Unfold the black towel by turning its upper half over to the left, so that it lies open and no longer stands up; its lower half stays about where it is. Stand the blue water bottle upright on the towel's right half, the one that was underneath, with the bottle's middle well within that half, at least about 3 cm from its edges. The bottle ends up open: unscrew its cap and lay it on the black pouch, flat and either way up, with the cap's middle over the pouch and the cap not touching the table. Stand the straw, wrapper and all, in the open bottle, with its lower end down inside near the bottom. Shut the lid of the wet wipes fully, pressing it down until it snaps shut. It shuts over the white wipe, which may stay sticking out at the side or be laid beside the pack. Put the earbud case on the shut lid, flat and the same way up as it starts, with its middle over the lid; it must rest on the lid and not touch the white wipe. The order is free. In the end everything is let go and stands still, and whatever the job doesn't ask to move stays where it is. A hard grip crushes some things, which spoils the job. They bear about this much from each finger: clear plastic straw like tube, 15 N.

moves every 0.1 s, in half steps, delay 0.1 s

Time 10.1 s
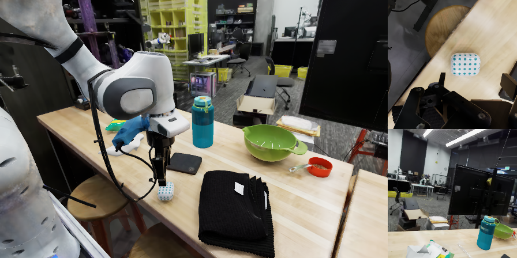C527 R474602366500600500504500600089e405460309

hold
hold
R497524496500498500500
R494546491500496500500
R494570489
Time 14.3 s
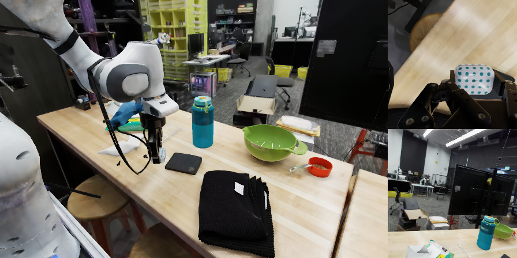C527 R464598389500600502499498600061e408460314

R437476669494508501490
R440480671494508501490
R440480675494508501490
R439480675494508501490
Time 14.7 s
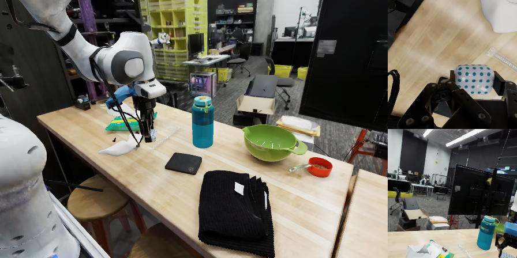C527 R454593415501600503499497600061e411460325

R439480677494508501490
R441478677494508501490
R445478678494508499490
R449476677493508497490
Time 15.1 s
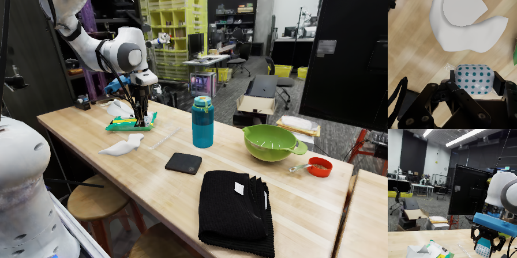C527 R443591441498600503500497600061e416464341

R449474679493508495490
R450474681495508495490
R452484681495508495490
R453494678495508495490
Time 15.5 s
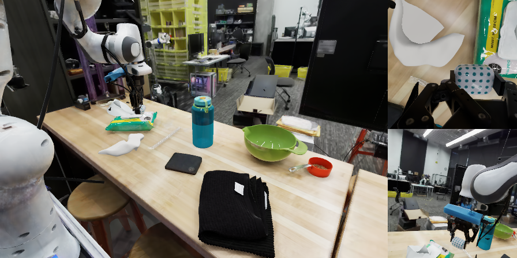C527 R433588467498600502501498600061e419471358

R471522634495508495490
R489544590497508494490
R505552548497508494490
R516546521497508494490
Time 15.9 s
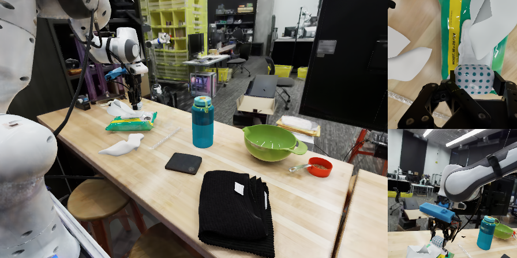C527 R426594485497600501501499600061e420482373

R517530513501506494490
R516516511502506491490
R516502509502506491490
R515506505502506491490
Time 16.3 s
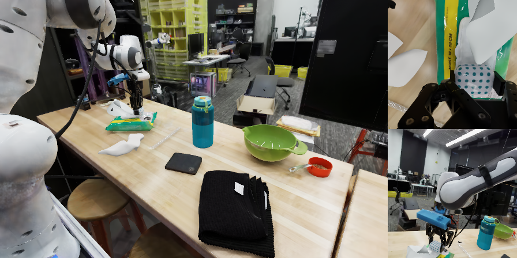C527 R426600486497600499501501600061e421486377

R515504505503506493490
R515504505503506493490
R515504505503506493490
R515504505503506493490
R515504505503506493490
R515504505503506493490
R515496505503506493490
R517488505503506493490
R517488505503506493490
R517488505503506493490
R515488505503506493490
R515488505503506493490
R513488504503506493490
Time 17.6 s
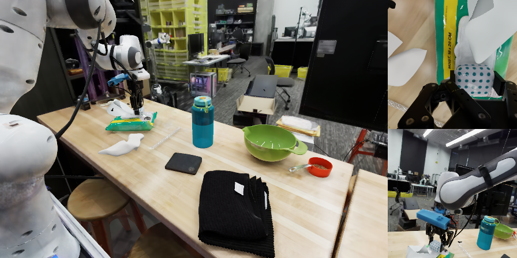C527 R427599487498600499502501600061e421486377

R509490502501504496490
R504490501
R500492500
R500494498
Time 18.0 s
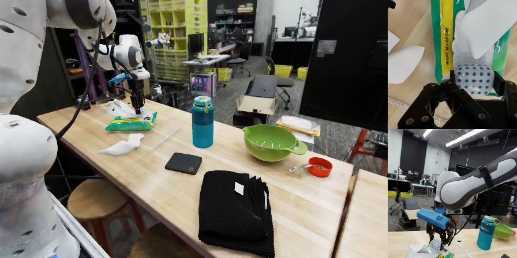C527 R428599488500600500504500600061e421486377

R497496496
R497496494
R497496494
R497496494
R497496494
R497496494
R499496494
R499498494
R501500494
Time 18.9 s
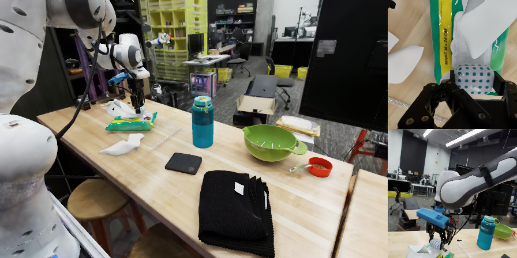C527 R428598488500600500504500600061e421486377

R501500494
R499500494
R499500496
hold
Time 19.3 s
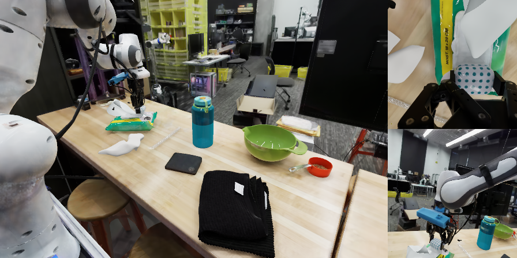C527 R428598488500600500504500600061e421486377

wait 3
R500506500
R498512500
R498514500
R498514502
R499512506
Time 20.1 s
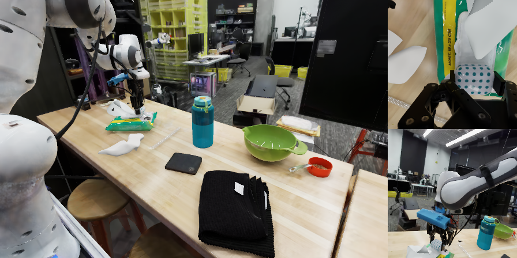C527 R428599486500600499504501600061e421486376

R500510508
R500508510
R500506510
R500506510
R500506510
R500506510
R500506510
R502506510
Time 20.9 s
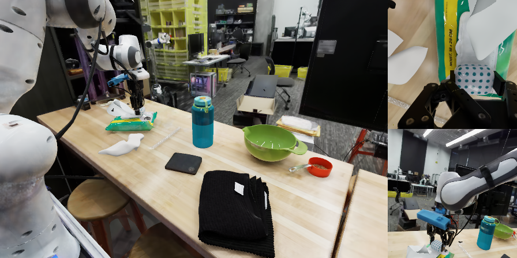C527 R428599486500600499504501600061e421486377

R502508508
R501506506
R501504504
R501506504
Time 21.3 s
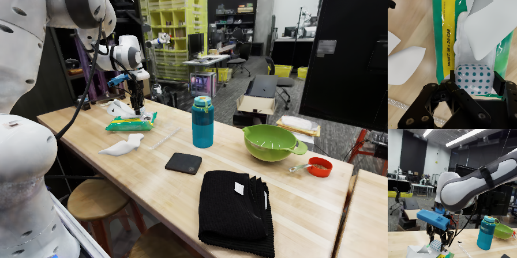C527 R428600487500600500504500600061e421486377

R501506504
R500506502500500500529
R500504502500500500529
R500504502500500500529
R500502502500500500520
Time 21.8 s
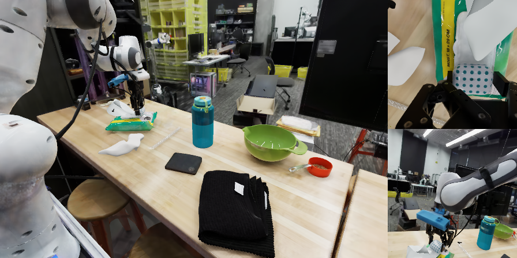C527 R428600487500600500504500600074e421486377

R502494502500500500511
R502490502
R502490502
R502494498
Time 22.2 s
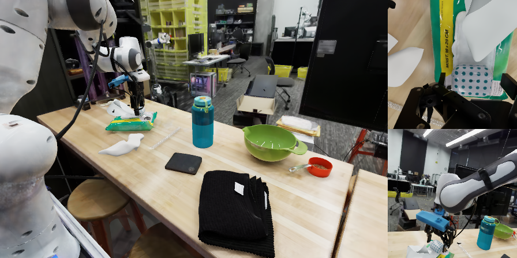C527 R428601488500600500504500600089e421487377

R501496496
R499498494
R499498494
R499498494
R499470494
R499442494
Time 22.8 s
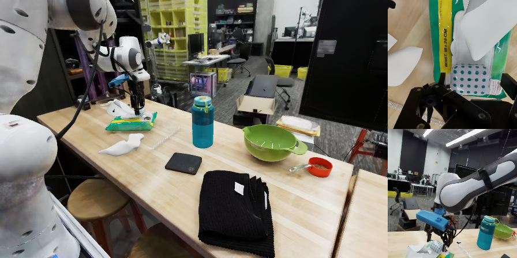C527 R428600488500600500504500600089e421486377

R512416477500494502461
R523400459503490504461
R552412412508476509464
R576430369513464516475
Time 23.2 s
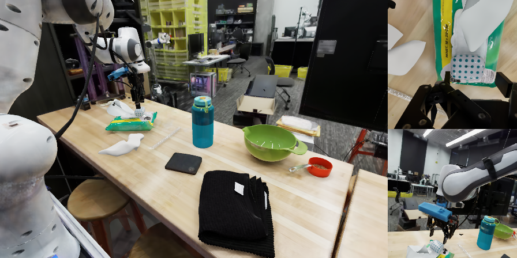C527 R430590487501600502501498600070e421482373

R592450335516456519485
R596462324520454519495
R590466323522452518500
R582468327523452516500
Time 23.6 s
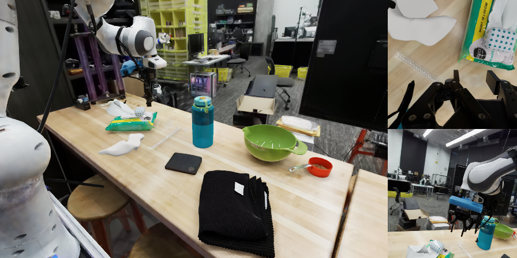C527 R447582468491599506481492598050e423471357

R582472335525452515500
R585474343525452513500
R593482349525452513500
R595486353523452516500
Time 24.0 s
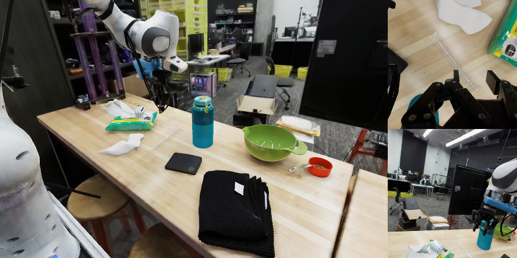C527 R462578444481597512460480589050e422464341

R597492361523452516500
R601496368524452518500
R606502375524452518500
R610506385524452518500
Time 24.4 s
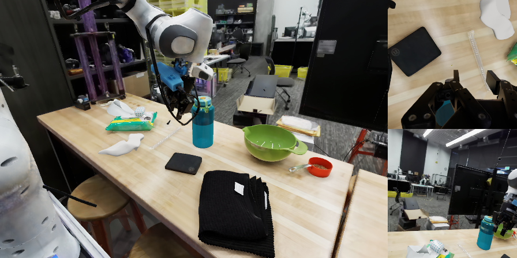C527 R480577422470594516442469575050e424463334

R620514397524452518500
R631522407524450518500
R638534414524450518500
R647542416522450520500
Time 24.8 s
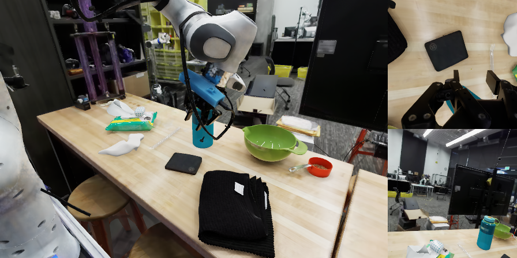C527 R497578402459590516429458556050e433466334

R664552409522448520500
R678558398522444520500
R676568400522444518500
R667574406520448519500
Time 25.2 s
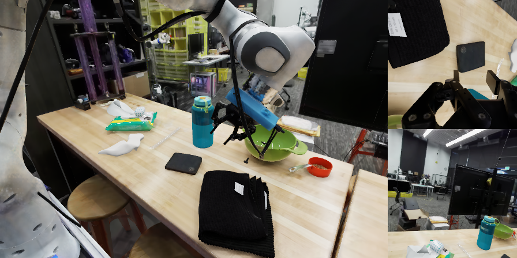C527 R518583385447584514423446533050e451476338

R625576439515460513500
R587574467510472510500
R551568492507482505500
R529558502505488503500
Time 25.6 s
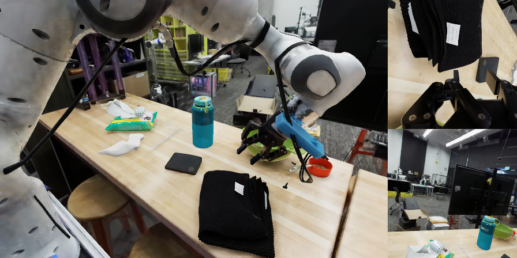C527 R535593374440579510422439516050e469493340

R517536505504492501500
R511520502504494501500
R509508502504494499500
R506504501504494499500
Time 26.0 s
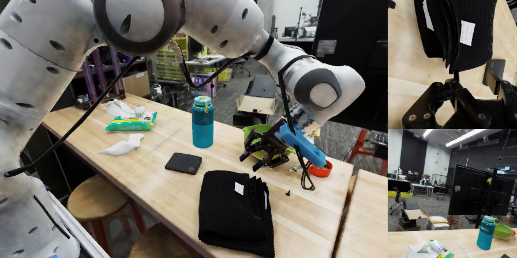C527 R537599374439579509423438514050e473498341

R506502501504494499500
R504504501
R502504502
R502506500
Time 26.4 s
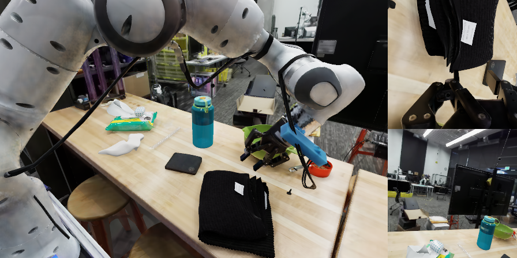C527 R537598375439579508422439512050e473498341

R502504498
hold
hold
hold
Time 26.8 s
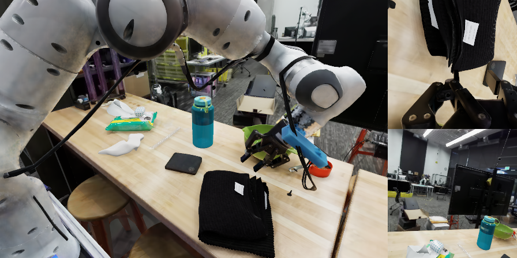C527 R537599374439579509422438511050e474499341

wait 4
R494524499500500508500
R490548500501500514500
R486566501501500518500
R486576503503502518500
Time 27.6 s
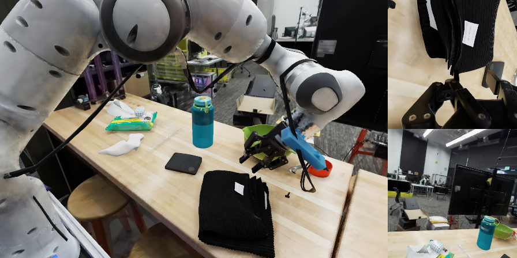C527 R536602374436576508424435511050e475501341

R485566505505502513500
R500500500500500500500
R500500500
hold
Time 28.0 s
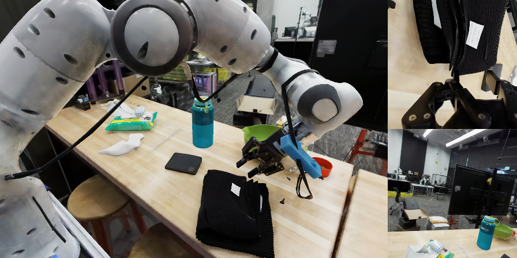C527 R534604374432573508428432510050e477505341

hold
R504504501500500500460
R509506504500502500460
R513510506500502502460
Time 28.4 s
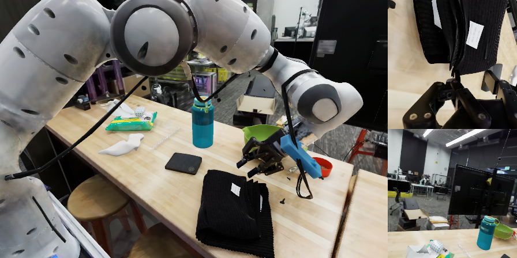C527 R534604374432573508428432510042e477505341

R513512506502502502464
R514516508502504502474
R512520508503504504484
R510520510503504504495
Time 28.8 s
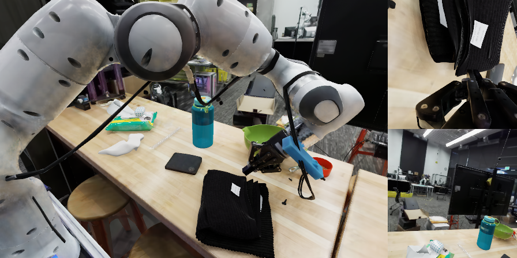C527 R535606374432573508428432510003e478507341

R508514511
R506516509
R502514510
R500516508
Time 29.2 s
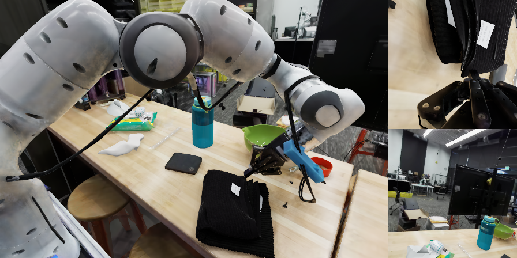C527 R536608374432573508428431510000e479510341

R500516510
R496520509
R492524510
R487528509
R483528509
R477530509
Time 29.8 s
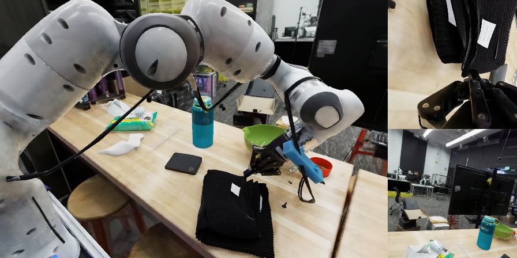C527 R536609374431572508428431510000e479510341

R475530507
R471530508
R500500500500500500500
R500500500
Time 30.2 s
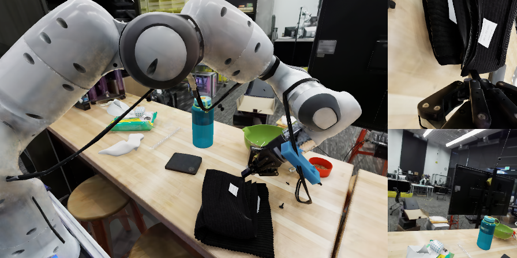C527 R534609375430571507429430509000e479510341

hold
hold
hold
R500500500500500500540
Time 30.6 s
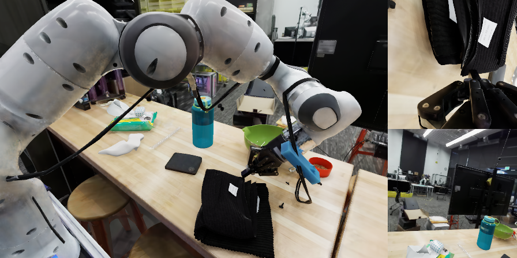C527 R534609375430571508429430509000e479510341

R500500500500500500540
R500502500500500500540
R502508498500500498537
R502512498500502498528
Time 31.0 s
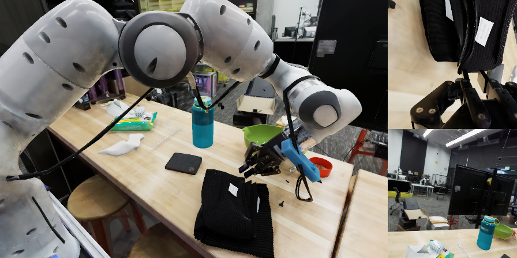C527 R534607375430571507429430509028e479509341

R501516496500502498518
R501512496500502500508
R500504500
R503498504
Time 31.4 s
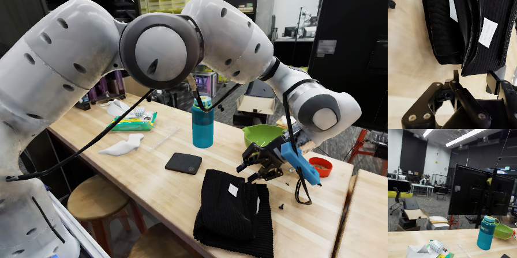C527 R534610374430571507430430510051e479510341

R503494504
R503492504
R501492504
R501492504
R501492504
R501500504
R503506504
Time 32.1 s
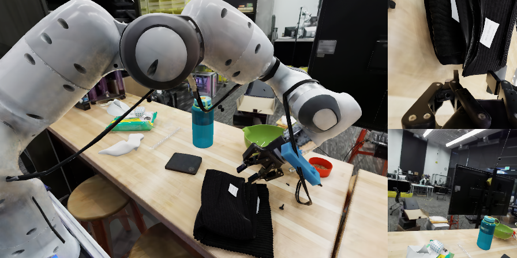C527 R534610374430571507429430510051e479510341

R503514504502502500500
R503516504
R497520505
R491522504502504502500
R491522504
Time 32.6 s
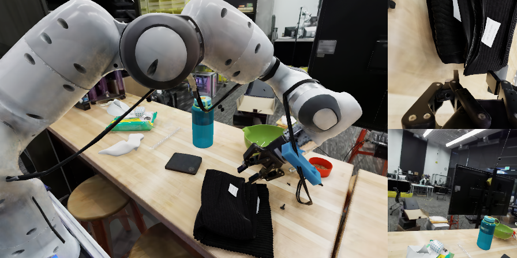C527 R535610374431572508428431510051e479510341

R485518505
R481514506
R477512507
R473508507
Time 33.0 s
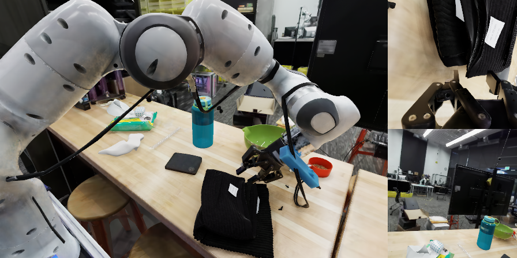C527 R534612374431572508429430510051e479510341

R471504508
R471500508
R475498507
R479498506
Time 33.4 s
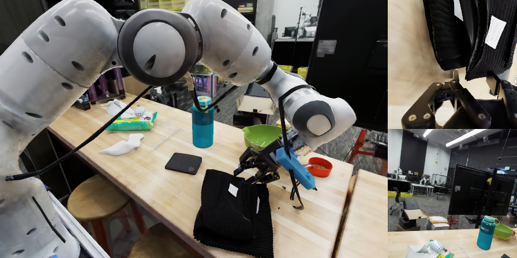C527 R532613375431572509429430510051e479509341

R485498505
R487500505
R489500504
R489500504
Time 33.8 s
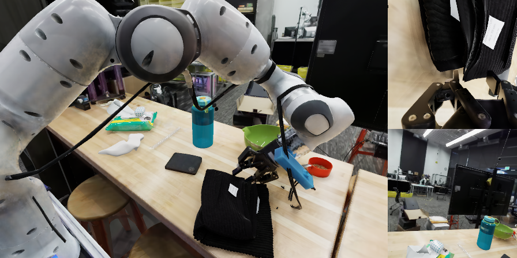C527 R531613375431572509429430510051e478507341

R491500504
R493498504
R496498503
hold
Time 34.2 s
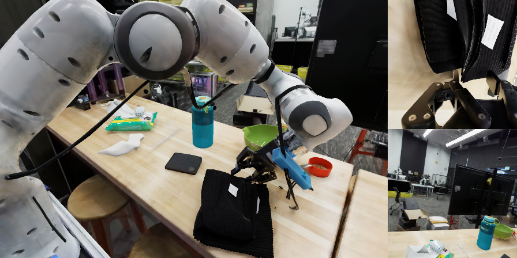C527 R530613375431571509429430510051e477506341

hold
hold
hold
hold
R502490500500500500460
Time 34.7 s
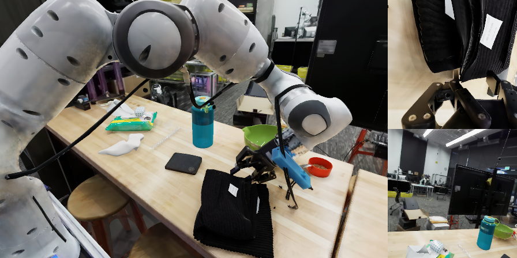C527 R530613375431571509429430510051e477506341

R504478499500500500460
R506468499500500500460
R508458498500500500463
R504466497500500502474
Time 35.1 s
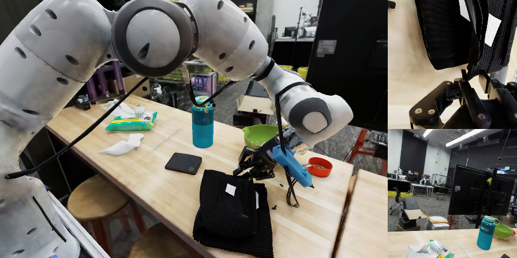C527 R530611376431572510429431510023e477505341

R501478496498500502482
R499492494496500503487
R496500493497500505489
R496500493497500505489
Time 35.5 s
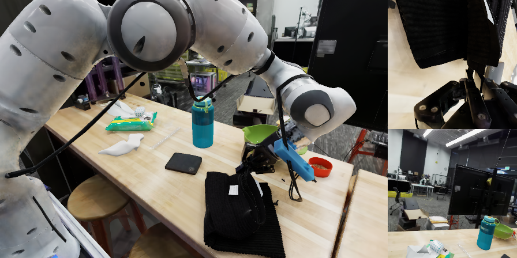C527 R531607376432573510428431509012e476503341

R498500492497500505489
R498500492
R498500492
R501500494
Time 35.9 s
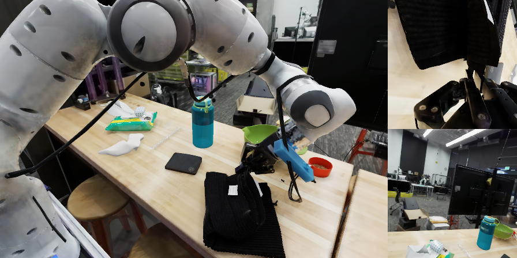C527 R530607376431572510429431509011e476503341

R504500497
R506500499
R506500501
R506500499
